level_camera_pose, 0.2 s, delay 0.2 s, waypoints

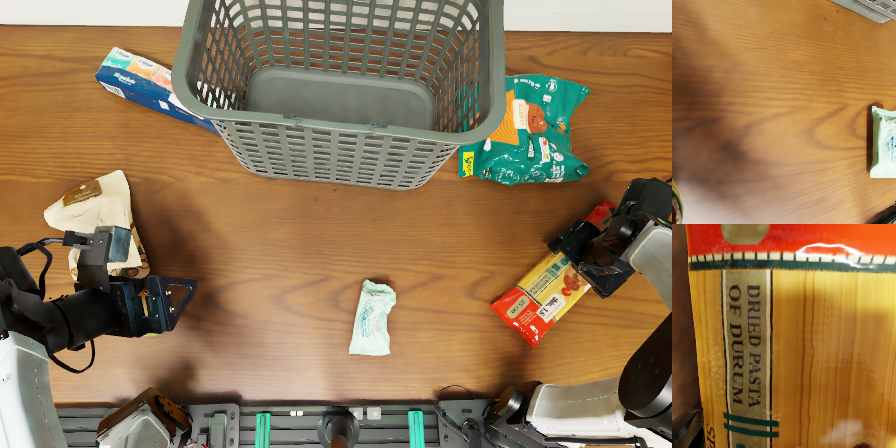R 445 772 202, 18 97 14, 65 -1 -76, 79. L -216 634 126, 53 72 46, 84 -53 -13, 107. Camera 788, 3 94 33, 100 -3 0
R611693301518597514565499424079 L446659282553572546584447487107

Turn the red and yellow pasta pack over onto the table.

R612683301517597514566499425038 L446658281553572545584447487108
